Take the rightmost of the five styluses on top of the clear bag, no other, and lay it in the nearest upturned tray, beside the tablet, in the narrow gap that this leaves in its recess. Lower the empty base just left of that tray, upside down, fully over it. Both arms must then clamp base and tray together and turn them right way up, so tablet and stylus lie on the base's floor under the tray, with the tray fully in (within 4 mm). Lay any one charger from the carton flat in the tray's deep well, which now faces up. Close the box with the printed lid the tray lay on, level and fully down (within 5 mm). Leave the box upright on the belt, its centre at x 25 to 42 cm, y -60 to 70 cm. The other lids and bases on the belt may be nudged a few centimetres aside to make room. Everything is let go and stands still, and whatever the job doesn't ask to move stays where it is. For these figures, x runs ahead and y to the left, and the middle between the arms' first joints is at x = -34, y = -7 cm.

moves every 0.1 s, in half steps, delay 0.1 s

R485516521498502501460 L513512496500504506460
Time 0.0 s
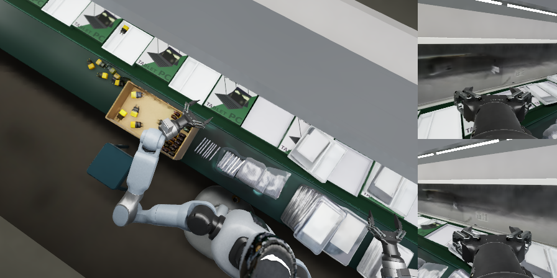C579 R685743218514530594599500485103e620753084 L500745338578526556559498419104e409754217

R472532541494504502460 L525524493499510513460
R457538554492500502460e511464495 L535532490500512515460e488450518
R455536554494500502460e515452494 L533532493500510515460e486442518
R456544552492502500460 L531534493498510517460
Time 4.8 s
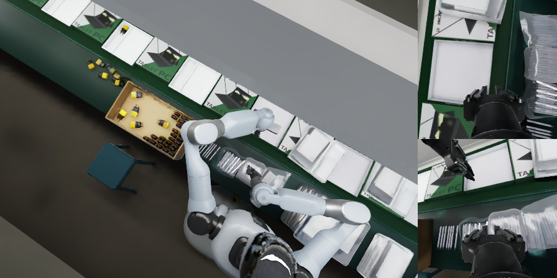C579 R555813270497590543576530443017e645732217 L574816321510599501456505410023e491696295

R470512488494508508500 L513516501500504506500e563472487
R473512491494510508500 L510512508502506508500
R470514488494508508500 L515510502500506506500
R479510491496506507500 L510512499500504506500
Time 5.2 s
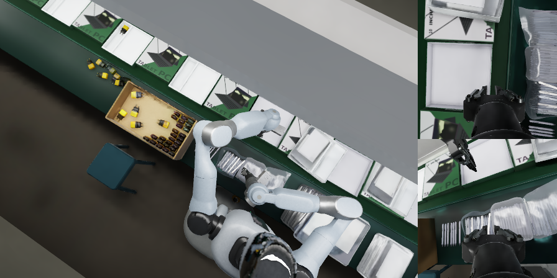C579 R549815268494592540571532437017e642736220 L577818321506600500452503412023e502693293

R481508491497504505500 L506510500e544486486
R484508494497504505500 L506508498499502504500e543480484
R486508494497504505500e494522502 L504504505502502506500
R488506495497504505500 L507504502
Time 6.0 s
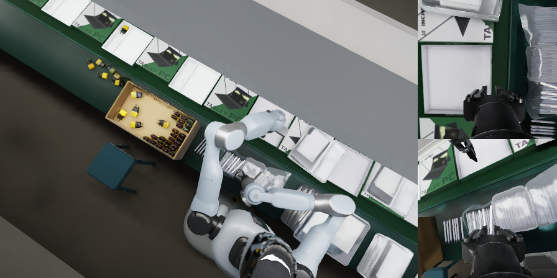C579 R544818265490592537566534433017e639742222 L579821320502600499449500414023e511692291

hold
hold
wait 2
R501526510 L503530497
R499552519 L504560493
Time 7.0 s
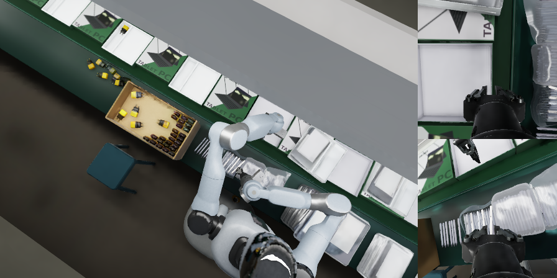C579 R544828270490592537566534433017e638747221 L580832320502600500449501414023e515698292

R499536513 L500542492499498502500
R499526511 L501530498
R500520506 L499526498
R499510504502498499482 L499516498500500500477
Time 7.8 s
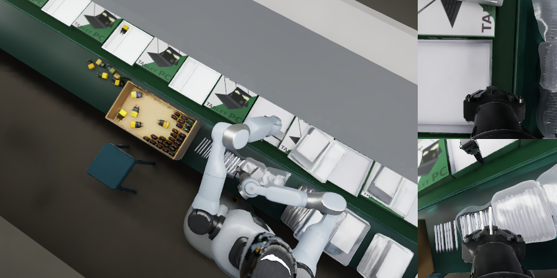C579 R544834272490592537566534433007e637750221 L580840319501600500450501413002e517703294

R499500498500500500493
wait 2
R502482491
R506462484
R522450488 L499482498
R538448496 L499462498
R556454501 L501444504
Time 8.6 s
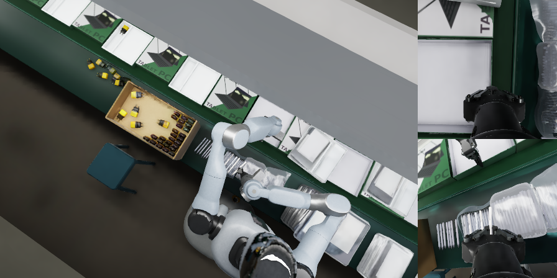C579 R549826269490592537566534433007e642746217 L579836318501600499450500414002e516700293

R564458505 L502436508
R558468507 L502444506
R556472507500500500493 L503438503
R562472508499498498493 L501428504e490450480
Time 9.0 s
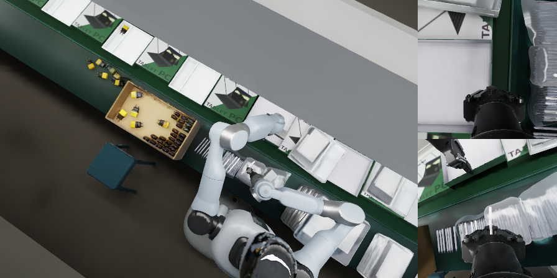C579 R559821269490593536566533433007e650741210 L579826318500600499450499414002e514694291

R568472512 L504424505
R570476512499500498493 L504432507501500496499
R573482509499500496493 L506438500496498493499
R572484511498500494493 L507442502495496491499
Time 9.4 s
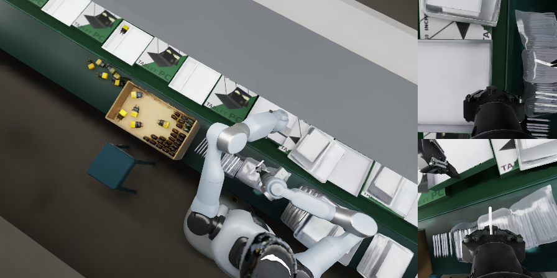C579 R574817270492594534568530433007e657737199 L580811318504600497451499413002e509686288

R570488512498500494493 L515452502494494485499
R576488512498500494493 L518462499493494481499
R575490510496500495493 L514468498491492482499e468488496
R574490511496500495493 L518470497490492480499e468490498
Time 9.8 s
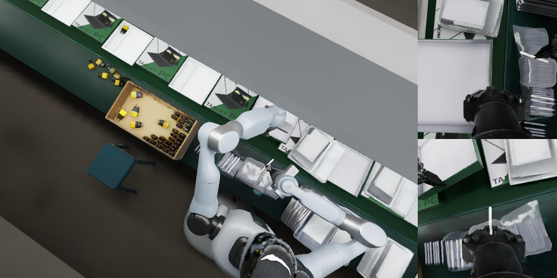C579 R587816271495595532570526433007e661734192 L583805317514599492455499411002e503684288

R576490512498500492494 L517474502492492479499
R575490510498500492493 L515478502490490480499
R577490508496500493493 L518476497490492478499
R579490509496500493493 L520476499489492476499
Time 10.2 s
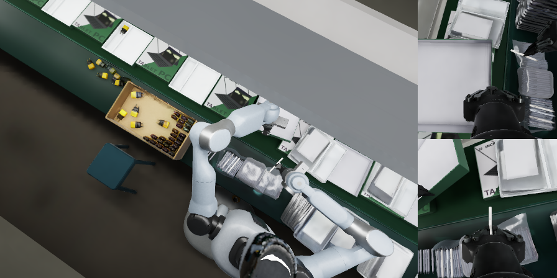C579 R602814273499596529572521434007e664731185 L586800316531594485461499408002e494685289

R577490510496500495493 L518478497490492478499
R577492510496500495493e508498471 L518478497490492478499
R579492509498500492494e507500473 L519478495488490478499
R575492508498500492493 L518480497488490480499
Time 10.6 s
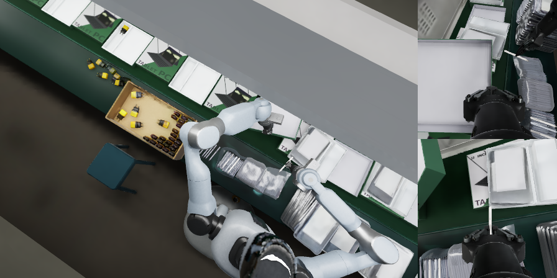C579 R615813274502596527574516434007e665729180 L589797315544588481466497406002e486688291

R574492506496500495493 L518478497490492478499
R579488509496500493494 L518476497489492476499
R577490510496500493493 L516480498490492478499
R575490510498500492493 L517480495490492480499
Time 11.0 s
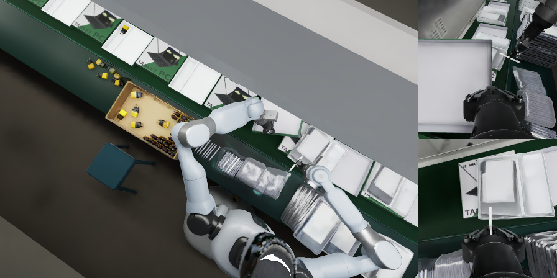C579 R629813275506597524575511435007e666728177 L593793314558578477471494404002e478693292

R581490509498500492494 L519478495488490478499
R577490508496500495493 L518478497488492478499
R577490510496500495494 L516480498490492478499
R579492509498500494493 L518476497489490476499
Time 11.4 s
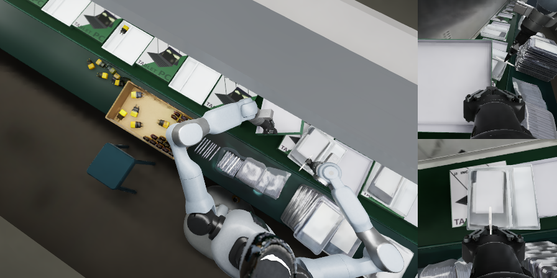C579 R645812276510597521577505436007e667727175 L597788313573564475477490403002e472698293

R577492508498502494493 L517478495488492478499
R575498508496502495493 L519478495487492477499
R575502510498500494493e499484504 L522472496487488475499
R558504509e499482504 L513480496490490480499
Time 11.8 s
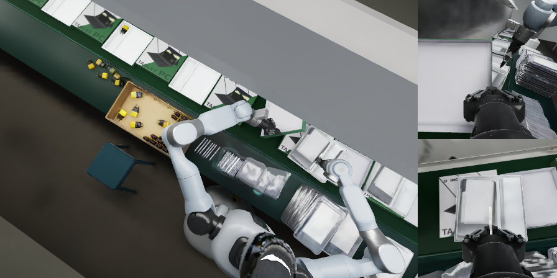C579 R657812277513597519577502436007e667726175 L600784312583551476481485403002e467703294

R554514508499500496493 L517478493490492478499
R551526513 L521472494487490475499
R537522506 L512482499489492482499
R517510502 L513480496490492480499
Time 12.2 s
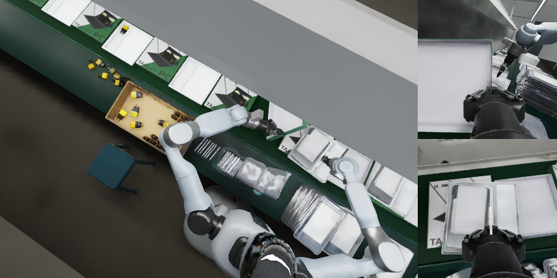C579 R667817279515597518577500436007e666725176 L603781311590537477484479404002e463709294

R505498503 L522468496486490471499
R502496501 L521474492484488471499
L517480495487490477499
Re499484504 L513478496490492480499e493534504
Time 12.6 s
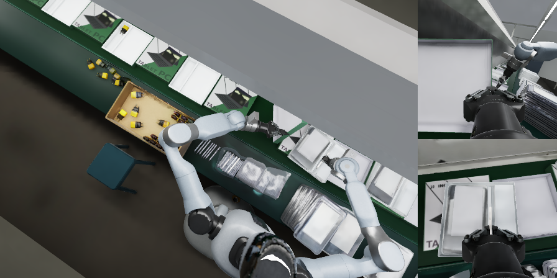C579 R667817279515597518577500436007e666725176 L608776310597517482487472405002e462715295

Re499482504 L508486500494496487499e494524502
R503496503 L506490500495496491499
L508486500495496489499
L510484499494494485499
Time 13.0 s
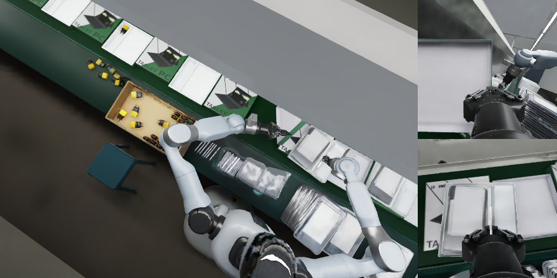C579 R667816279515597519577500437007e666724176 L610773310599508485488469406002e462720295

L510486497494494485499
L509486495494496487499
L507490496496498493499
Re499486502 L504494499
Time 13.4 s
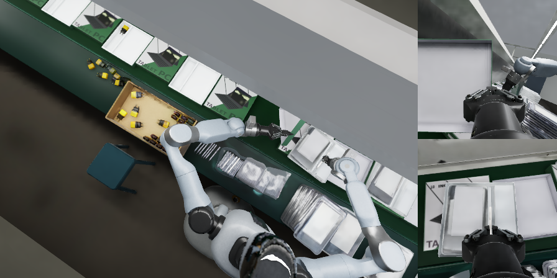C579 R667816279515597518577500437007e666723177 L611771309599500488489466407002e462722296

Re499488502 L502494499
L502494501
L501496502
L501496502
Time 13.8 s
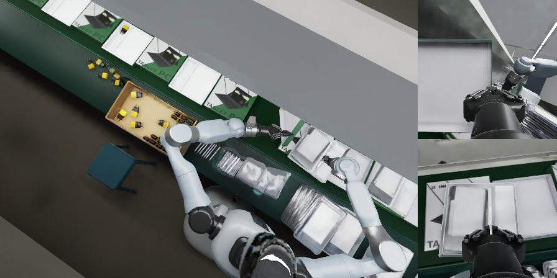C579 R667816279515597519577501437007e666722177 L611771309599499488488466407002e462723296

hold
hold
hold
hold
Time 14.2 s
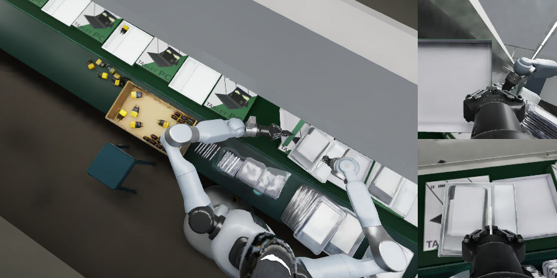C579 R667816279515597518577500437007e666723177 L611771309599499488488466407002e462723296

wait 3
R498518499497500503494
R498538499493500506494
R499546496493500504494
R500542494
R499530496498498501493
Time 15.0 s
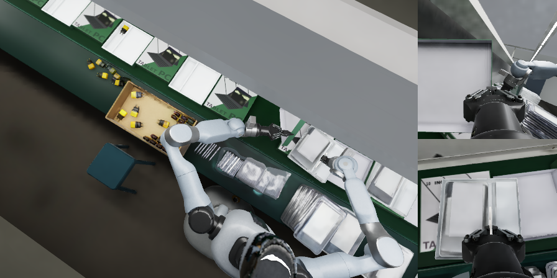C579 R667823279512598516577500436007e665724180 L611771309599499488488466407002e462723296

R499526498
R499522498e496496509
R499520496e496492509
R501508498498500501514
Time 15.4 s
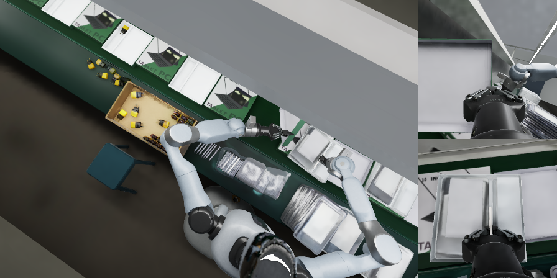C579 R667827279512598515578500437007e665725181 L611771309599499488488466407002e462723296

R500504500498500501505
hold
R494502502
R496502499
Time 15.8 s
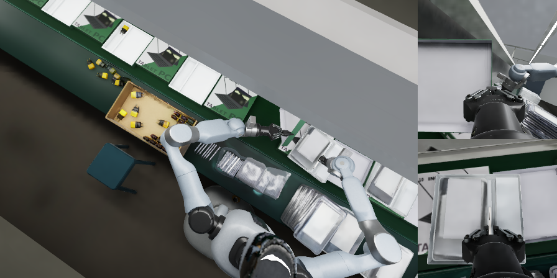C579 R668828279512598514577500437011e665724182 L611771309599499488488466407002e462723296

R496502499
R496502499
R496502499
hold
R496480499
R496458499
R489442497507498496540
R487440489512496492540
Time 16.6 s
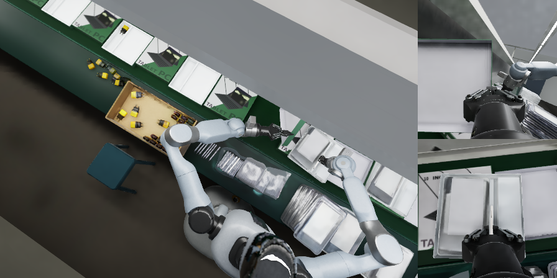C579 R665821279512598516578501438020e665722178 L611771309599499488488466407002e462723296

R466444476516490489540
R453442472519486486529
R438442465522484483517
R436442464524484483508e504478424
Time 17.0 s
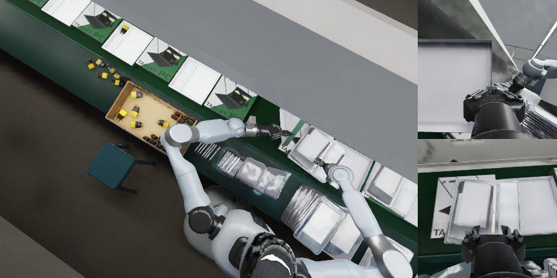C579 R657811273519594530583501444066e667719166 L611771309599499488488466407002e462723296

R429442462522482483500e501480427
R431442461522482483500
R458468474514490490500
R484490488
